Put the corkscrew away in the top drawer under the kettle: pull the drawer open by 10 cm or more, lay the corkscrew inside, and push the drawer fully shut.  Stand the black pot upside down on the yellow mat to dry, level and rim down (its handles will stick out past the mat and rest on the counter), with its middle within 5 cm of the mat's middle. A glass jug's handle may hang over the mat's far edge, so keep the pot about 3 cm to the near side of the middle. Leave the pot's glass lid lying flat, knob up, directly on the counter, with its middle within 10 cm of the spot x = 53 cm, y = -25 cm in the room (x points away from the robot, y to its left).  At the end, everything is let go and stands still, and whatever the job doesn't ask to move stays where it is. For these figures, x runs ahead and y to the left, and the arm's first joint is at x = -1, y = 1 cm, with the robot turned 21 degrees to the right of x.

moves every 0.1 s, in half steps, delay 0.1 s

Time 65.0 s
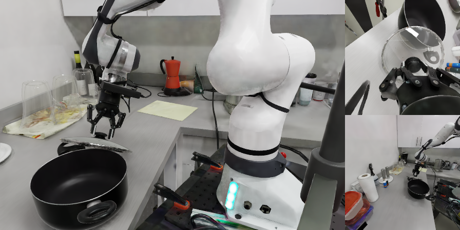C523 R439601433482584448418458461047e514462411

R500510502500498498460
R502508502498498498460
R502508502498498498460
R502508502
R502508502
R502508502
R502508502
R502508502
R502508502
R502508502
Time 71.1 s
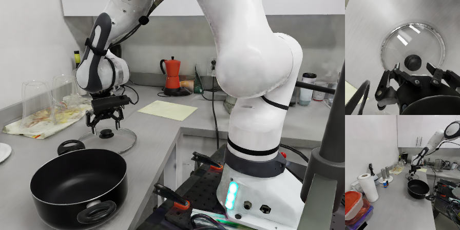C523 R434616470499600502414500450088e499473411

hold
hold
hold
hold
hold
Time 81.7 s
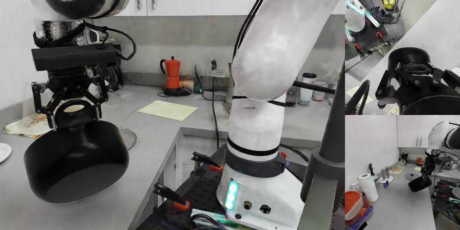C523 R449557369502600497415500447084e558444360

R480352538510500505490
R489356555510498505490
R493360572510498505490
R505384603509498507490
R513408624509498507490
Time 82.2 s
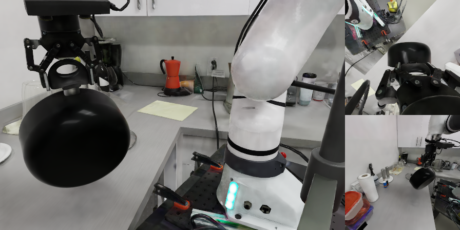C523 R447538378501600497416499446084e562445360

R521434639510498505490
R527452643510498503490
R527460643510496503490
R525462641510496503490
R521464641508496503490
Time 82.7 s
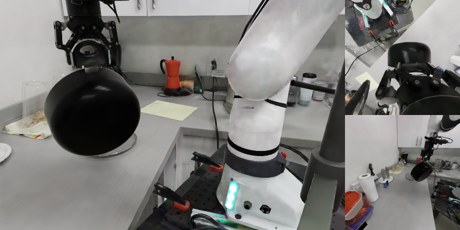C523 R453534404500600497417499445084e562445361

R517464642508496503490
R513464644508496503490
R510466648510496503490
R508466647510496503490
R506466649510496503490
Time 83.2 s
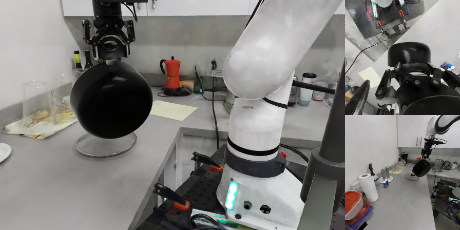C523 R460534429501600497418498443084e558444366

R506464651510494503490
R506464653512494503490
R506464655512494503490
R506464655512496503490
R506464655510496503490
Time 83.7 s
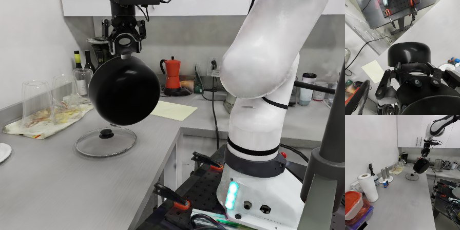C523 R465534454500600497420498440084e549443374

R506464655510494501490
R504464657510494501490
R502462655510494501490
R492462612508496503490
R484462569506498503490
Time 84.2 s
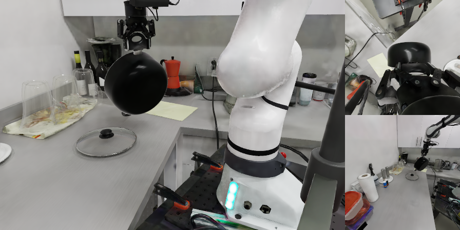C523 R471535480501600499422500438084e540444384

R477460532506500505490
R475456512506500505490
R478454504506500505490
R480452502506500505490
R484458501
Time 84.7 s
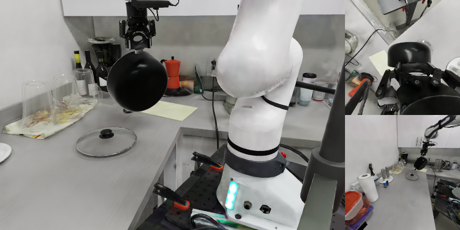C523 R469534485500600500422500437084e537445387

R490470497
R498484496
R503496494
R504504496
R502506496
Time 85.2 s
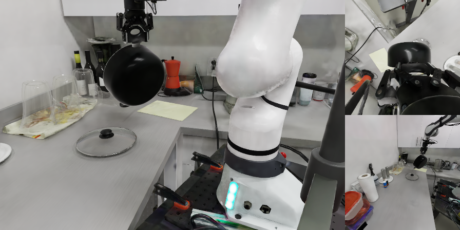C523 R467529485499600501422500437084e537445386

R502506498
R502506498
R513520507507502487490
R522532518515504473490
R532544527522506462490
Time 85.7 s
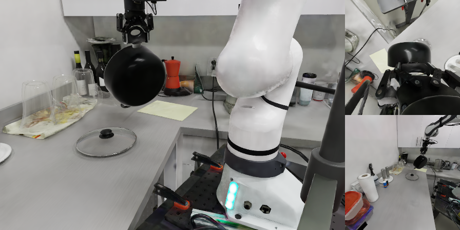C523 R469530484503600503421504439084e536445387

R533550535524506458490
R532552541526506456490
R532552543526506454490
R532550545526506454490
R532548543526506454490
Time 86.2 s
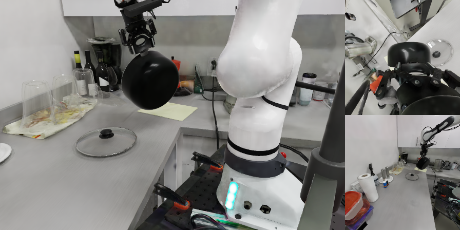C523 R476539489529594516423533446084e531447389

R534546543525506452490
R534544543525506450490
R534542545527506450490
R532540549527506450490
R531544553527504450490
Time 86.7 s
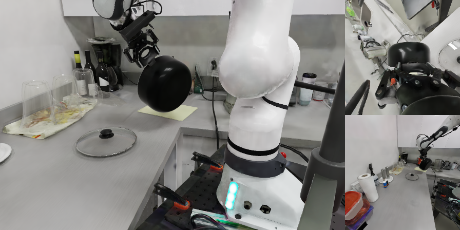C523 R482549494553580526432559457084e522451394

R533546553525504448490
R535554553525504448490
R535558553525506448490
R535562553525504450490
R533562553525504450490
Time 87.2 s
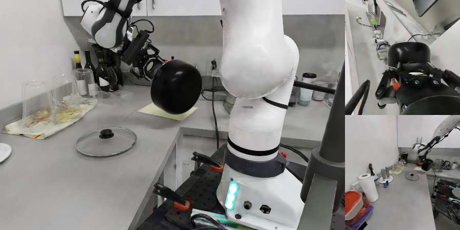C523 R489562499572561532447579469084e510459401

R533560551523504452490
R534556549523502452490
R534554549523502452490
R534552549523502452490
R534552547523502450490
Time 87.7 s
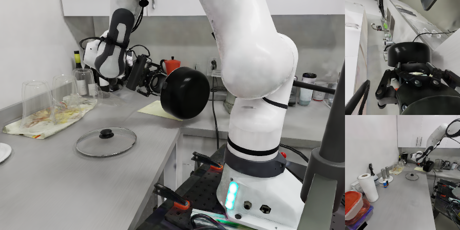C523 R495577504584542535462591481084e498473408

R534552547523502450490
R534552547523502448490
R534552547523502448490
R522528540518500457490
R511510533511498467490
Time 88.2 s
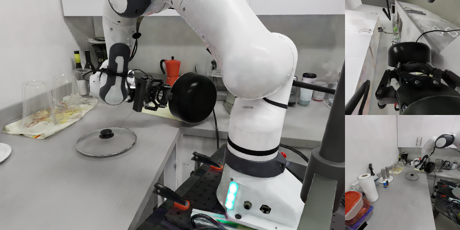C523 R501589509592520534481598492084e488489413

R504496524506496478490
R502488520504496482490
R505486516503496484490
R509486515503498484490
R509486513501498484490
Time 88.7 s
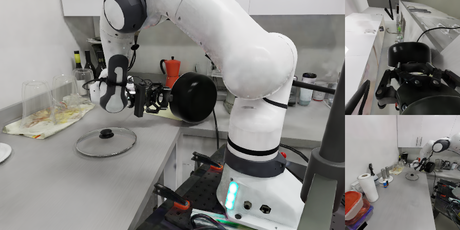C523 R500591511592516535485599494084e485496415

R507486509501498486490
R504488504499498490490
R500490500
R500494500
hold
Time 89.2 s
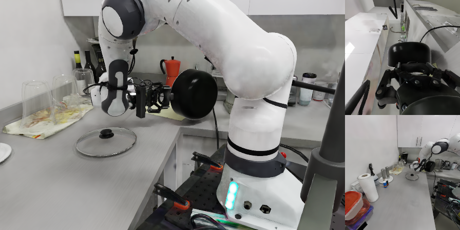C523 R501589512593510536492600495084e484499414

hold
R504500498
R504502498
R502502498
R502502498
R502508500496500500490
R502516502492500497490
R495518510487498491490
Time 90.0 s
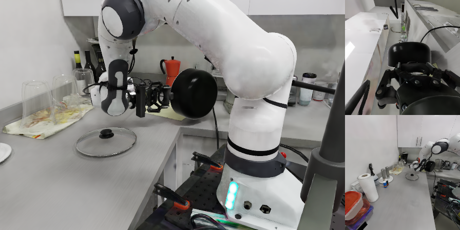C523 R501589512593509536493599493084e484500414

R488522517481498484490
R481520526478498480490
R475518534478498478490
R472518538476498480490
R472518540476498480490
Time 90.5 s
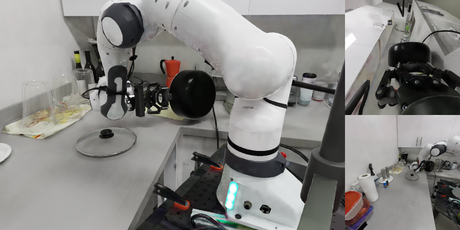C523 R499590515593504537504598479084e483506415

R472518540476498480490
R472518540476498480490
R470524541476494482490
R470532541473494485490
R470540541473490489490
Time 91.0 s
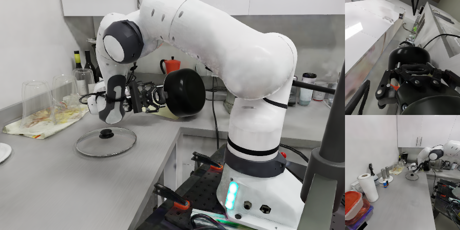C523 R494589520592496539520591464084e482514417

R470544541472488493490
R470550543470484495490
R468554545470482497490
R468560547468482501490
R468564547468480503490
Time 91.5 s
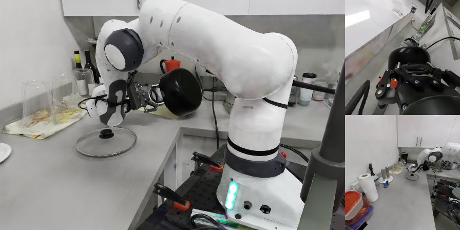C523 R490589526588492546533581452084e482518418

R474564538475484508490
R481562528483490510490
R488560521489492513490
R490558519493494515490
R492558517493494515490
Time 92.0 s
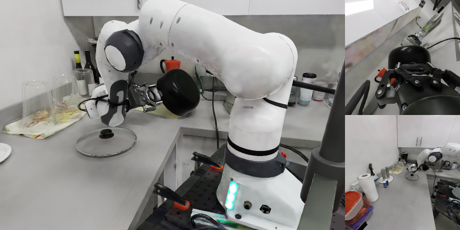C523 R487590528586493550537576447084e482519418

R492558517493494515490
R497554514495496514490
R503546508495500512490
R508538501495502510490
R509528495497502508490
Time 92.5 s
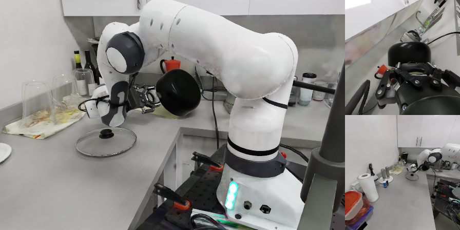C523 R486594532584497554536577447084e482520419

R507522491497504506490
R505518486497504506490
R505514486
R505512486
R505510488
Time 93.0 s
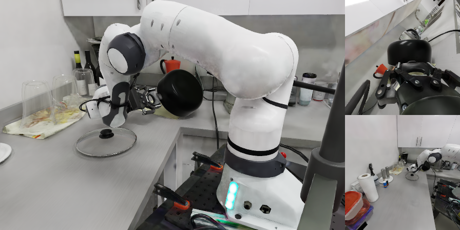C523 R486596532585499553535577446084e483521420

R505506490
R503502492
R503500494
R502496496
R502496496
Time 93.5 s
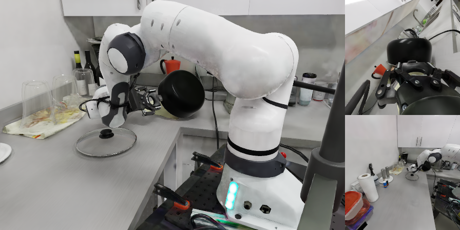C523 R486597531585501552533577445084e483521420

R494504503492494499490
R487512511482488498490
R482518518474482498490
R480518520468480495490
R480516522466478495490
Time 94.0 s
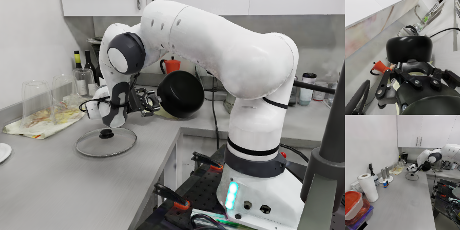C523 R484601533582505557536572441084e483520420

R480514522466478495490
R480512522466478497490
R480510520466476497490
R480510518466476497490
R482508516468478497490
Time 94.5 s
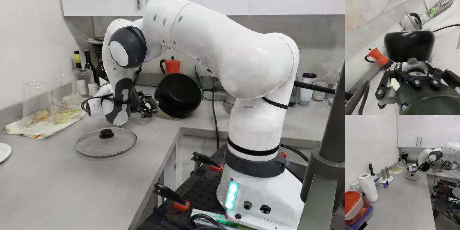C523 R480607537575518563543559431084e485517422

R483506514468478499490
R483506514468478499490
R483506512468476499490
R481506512468476499490
R481504512468476499490
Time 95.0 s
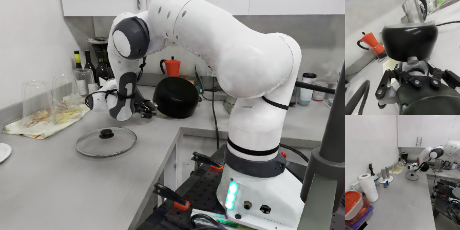C523 R478613538569534564549544425084e488513425

R481504514468478499490
R483502512468478499490
R483500512468480501490
R483500512468480501490
R485498513468482501490
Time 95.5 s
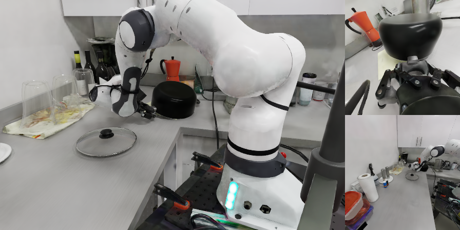C523 R476619539562550560553529421084e493510428

R483504512468482499490
R483508512468482497490
R483514512468484495490
R481520514471484491490
R484510519481486490490
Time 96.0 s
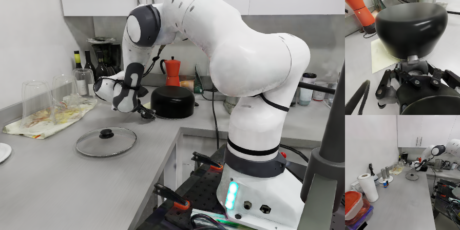C523 R474624538558564551557513419083e497509432

R486504521489488491490
R486502519497488490490
R488500519499488490490
R488500519501488490490
R488500519501488490490
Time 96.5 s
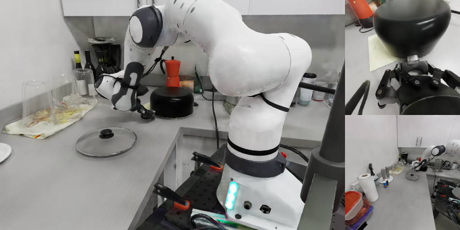C523 R474624538558566548558509419083e498510433

R490500517501490492490
R493498515503492494490
R495498512502494496490
R499498508504496496490
R499498506504496496490
